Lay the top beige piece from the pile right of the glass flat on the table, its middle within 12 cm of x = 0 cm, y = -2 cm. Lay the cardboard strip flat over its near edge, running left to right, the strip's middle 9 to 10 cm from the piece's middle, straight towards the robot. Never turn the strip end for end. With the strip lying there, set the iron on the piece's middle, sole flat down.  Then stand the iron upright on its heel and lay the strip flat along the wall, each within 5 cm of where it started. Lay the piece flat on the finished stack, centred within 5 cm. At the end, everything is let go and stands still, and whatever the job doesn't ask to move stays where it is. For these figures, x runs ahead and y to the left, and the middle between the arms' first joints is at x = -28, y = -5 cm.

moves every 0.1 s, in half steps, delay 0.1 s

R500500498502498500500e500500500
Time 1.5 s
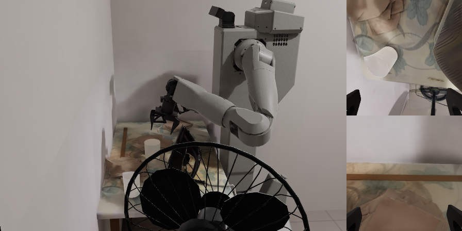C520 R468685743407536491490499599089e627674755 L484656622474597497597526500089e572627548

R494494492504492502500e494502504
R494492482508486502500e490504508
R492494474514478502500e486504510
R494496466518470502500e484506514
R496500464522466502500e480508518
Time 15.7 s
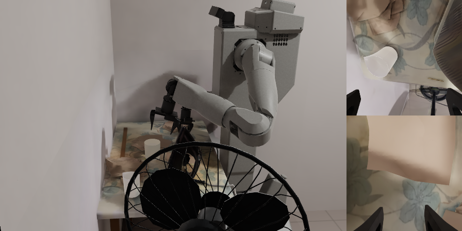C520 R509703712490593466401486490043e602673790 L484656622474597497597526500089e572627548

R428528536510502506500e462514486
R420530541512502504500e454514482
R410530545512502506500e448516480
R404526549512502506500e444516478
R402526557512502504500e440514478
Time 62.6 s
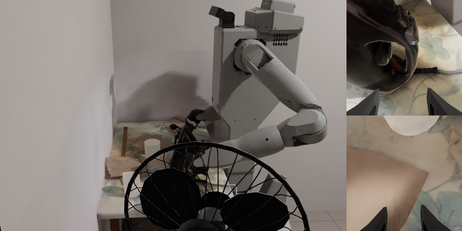C520 R503719703449574457460524588034e630670770 L524684598504546589592532479049e624624550

R494518496
R494516504
R494512502
R494508502
R496510502
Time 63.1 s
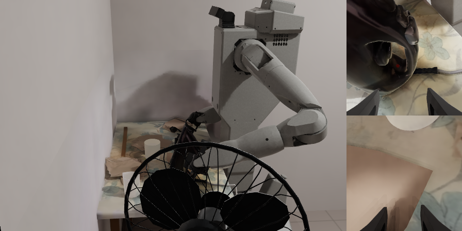C520 R503721702448574456459524588034e628670772 L524684598504546589592532479049e624624550

R496510502
R498512502
R498516504502500500465
R498518504502500500465
R500516504502500498479
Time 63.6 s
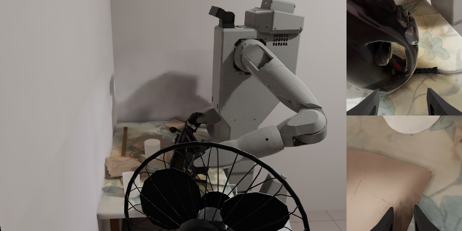C520 R501721701447572455459525588009e628670772 L524684598504546589592532479049e624624550

R502516506504500498491
R502514508504500498491
R502514508504500498491
R502514508
R502514506
R502514506
R502516508
R500500500500500500491
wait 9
R502490510
R502478520
R502462534
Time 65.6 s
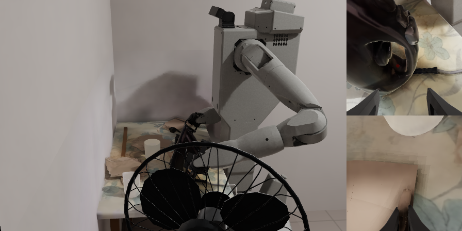C520 R502721704448573456459524588009e629669773 L524684598504546589592532479049e624624550

R502450544500502502492
R502446560502508504492
R505452574502512504492e528470544
R509464594506518504492e538462546
R509468608508522508492
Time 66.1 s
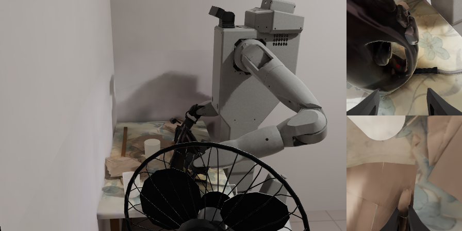C520 R501711724442574466469518593009e635664779 L524684598504546589592532479049e624624550

R507470616510526510492
R513474606506526506492
R511474602506526506492e544462514
R507470608508526508492e538464514
R505474606508524508492
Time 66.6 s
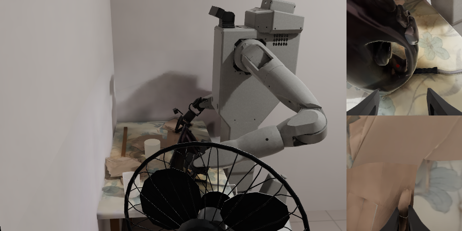C520 R503707751433573487490508599009e644657781 L524684598504546589592532479049e624624550

R501478608508528506492
R497488596506532504492
R493492590504532502492
R489498590504534502492
R487500596506536500492
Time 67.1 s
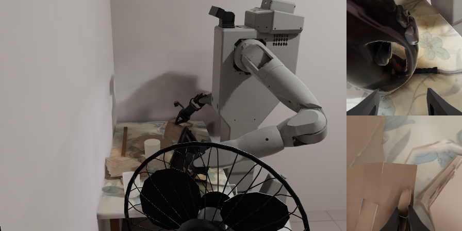C520 R503705778432572512516499599009e647657776 L524684598504546589592532479049e624624550

R483498592506536502492
R481496590506534502492e466536466
R481498590506534502492e460534474
R481500590506534502492
R485500584506528504492
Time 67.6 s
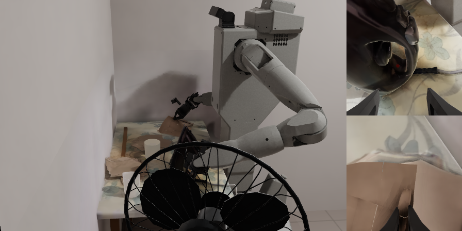C520 R500706806442570541548489587009e640664768 L524684598504546589592532479049e624624550

R488508568502524502492
R496514552500514502492
R502516544498508502492e496496528
R506518532e508486542
R510516534
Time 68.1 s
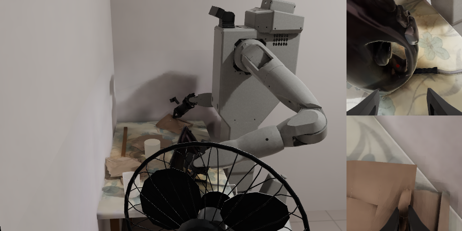C520 R500711816446571545556491582009e635668767 L524684598504546589592532479049e624624550

R512514530500500500492
R510512520
R502504506
Re504494514
R494494498e502494512
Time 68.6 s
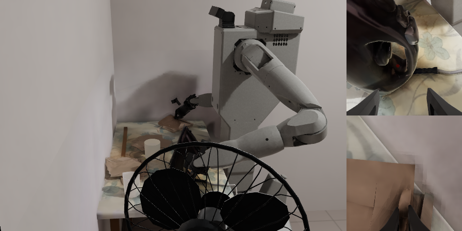C520 R503714821447571546557489582009e636666772 L524684598504546589592532479049e624624550

R494494498
R496494498
R496494498
R498496498
R498496500
hold
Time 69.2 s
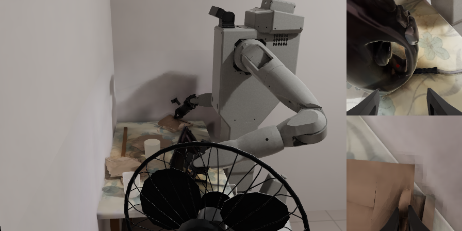C520 R502714822447571546556490582009e637665773 L524684598504546589592532479049e624624550

hold
hold
R500500500500500500522
R500500500500500500522
R500500500500500500518
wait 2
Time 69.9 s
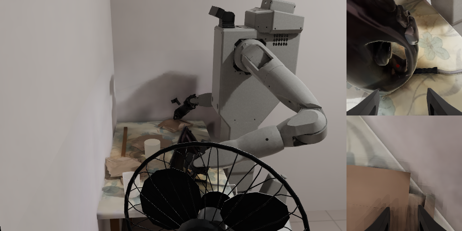C520 R502714822447571546556490582029e637665773 L524684598504546589592532479049e624624550

hold
hold
R502486498
R502472496
R506446488500498502500
R510432480500496504500
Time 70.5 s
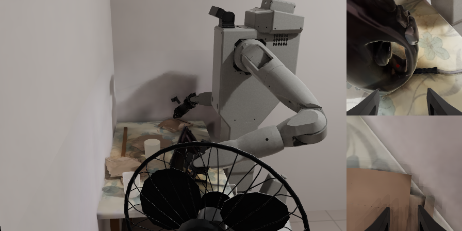C520 R502706820445570545556491583029e639663774 L524684598504546589592532479049e624624550

R514420466498492506500e534474512
R516416458498490506500e540468514
R516426462500490506500
R512436472500492506500
R508468484
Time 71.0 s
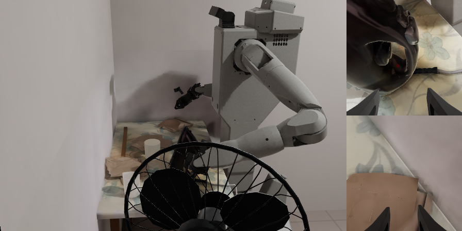C520 R504689812438567541551495586029e645659774 L524684598504546589592532479049e624624550

R504492496
hold
hold
hold
hold
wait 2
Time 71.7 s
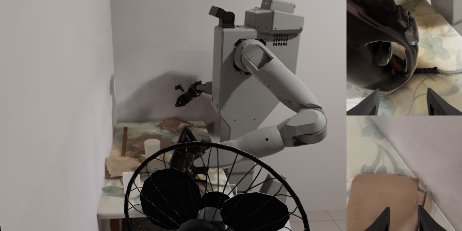C520 R505688812438567541551495586029e646658774 L524684598504546589592532479049e624624550

hold
hold
hold
hold
hold
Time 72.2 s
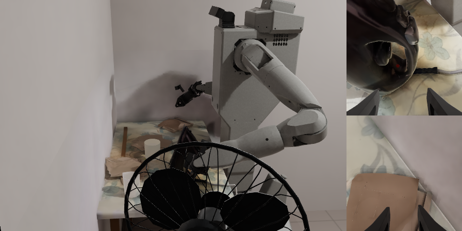C520 R505688812438567540551495586029e646658774 L524684598504546589592532479049e624624550

hold
hold
hold
hold
hold
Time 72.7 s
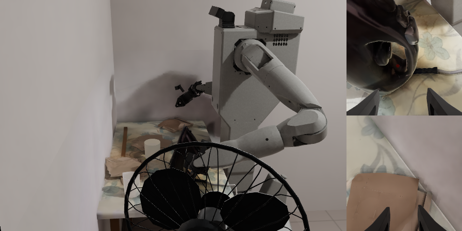C520 R505688812438567540551495586029e646658774 L524684598504546589592532479049e624624550

hold
hold
hold
hold
hold
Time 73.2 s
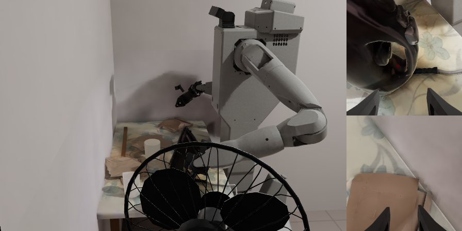C520 R505688812438567540551495586029e646658774 L524684598504546589592532479049e624624550

done
